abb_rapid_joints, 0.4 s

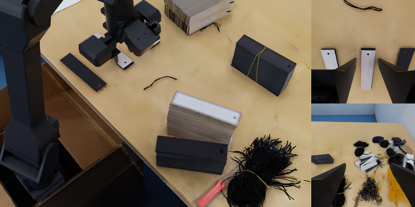R joints 1 69 73 -43 1 -1, 353 -207 297, 78 0 -62, 1 -100 2, 86. L joints 21 106 67 -51 -1 108, 302 327 28, 0 1 -100, -100 -5 0, 43. Camera -38 -146 725, 37 39 -84, 74 -68 0
T_ROB_R: MoveAbsJ [1.0,68.8,73.2,-42.7,1.0,-0.7], vmax, fine, tool0;
T_ROB_R: g_MoveTo 86.0;
T_ROB_L: MoveAbsJ [20.7,106.4,67.2,-50.7,-0.8,107.8], vmax, fine, tool0;
T_ROB_L: g_MoveTo 43.2;

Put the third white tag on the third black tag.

T_ROB_L: MoveAbsJ [9.2,99.2,71.7,-62.7,-0.2,93.8], vmax, fine, tool0;
T_ROB_L: g_MoveTo 44.3;
